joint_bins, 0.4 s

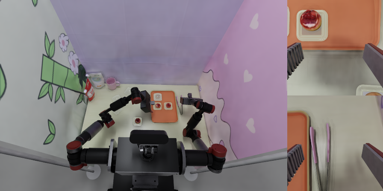R joints 139 -97 -79 -112 -13 124 -15, 470 -327 117, 57 -2 -82, -4 -100 0, 70. L joints -140 -108 146 -84 -44 98 13, 404 -43 88, 2 -42 -91, -100 -3 0, 70. Camera -119 31 1220, 49 -1 -87, 1 -100 2

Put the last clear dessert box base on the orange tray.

128 128 128 128 128 128 128 255 163 164 129 25 125 172 98 255
